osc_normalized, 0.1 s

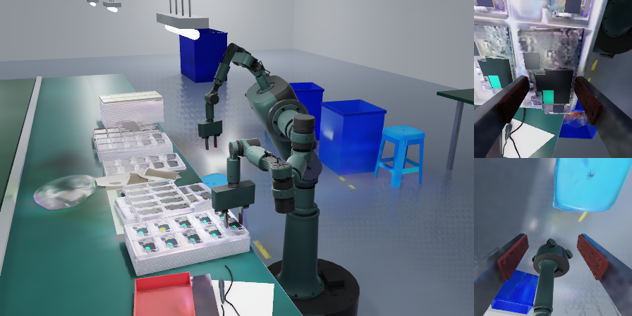R 414 -614 43, -2 8 -100, -80 -60 -4, 55. L 434 400 97, 0 -1 -100, -95 -31 0, 49. Base. Head 11 62. Camera 640 1836 871, -14 -93 -34, -99 15 0

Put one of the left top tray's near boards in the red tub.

[0.000, 0.000, 0.000, 0.000, 0.000, 0.000, -0.24, -0.001, 0.001, 0.037, 0.000, 0.000, 0.000, 0.83, 0.000, 0.000, 0.000, 0.000, 0.000]
